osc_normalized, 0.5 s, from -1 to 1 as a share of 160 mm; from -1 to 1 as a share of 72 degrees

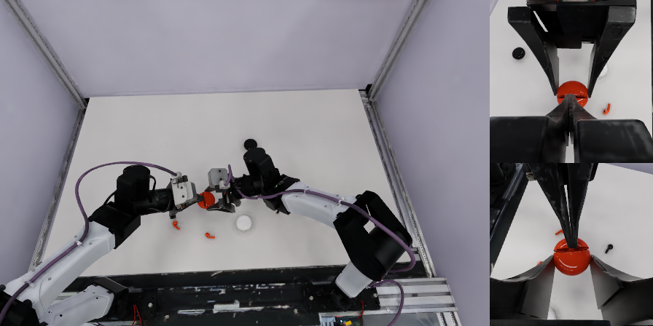R 254 55 144, -7 95 -29, 98 12 15, 49. L 248 76 169, 28 -89 -37, -95 -21 -22, 0. Camera -83 -31 918, 50 -2 -86, -4 -100 0

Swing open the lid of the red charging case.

[-0.003, 0.001, -0.003, 0.000, 0.000, 0.000, 0.83, -0.003, 0.062, -0.036, 0.000, 0.001, 0.003, 1.00]
